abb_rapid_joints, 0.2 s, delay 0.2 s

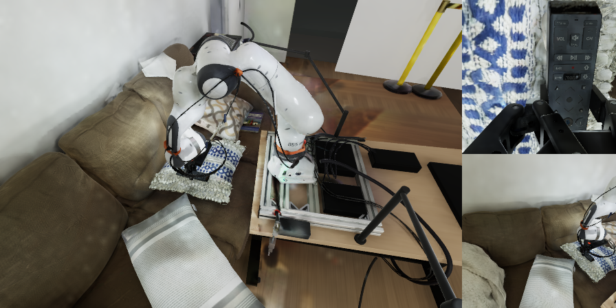R joints 21 47 -12 -129 50 167 -31, 447 -1 149, -7 0 -100, 11 99 0, 45. Camera 107 732 1105, 13 -69 -71, -98 -18 0
MoveAbsJ [20.5,46.6,-12.1,-129.2,49.8,167.5,-31.4], vmax, fine, tool0;
g_MoveTo 45.4;

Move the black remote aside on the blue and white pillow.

MoveAbsJ [20.5,46.4,-12.2,-129.4,49.6,167.5,-31.7], vmax, fine, tool0;
g_MoveTo 69.8;
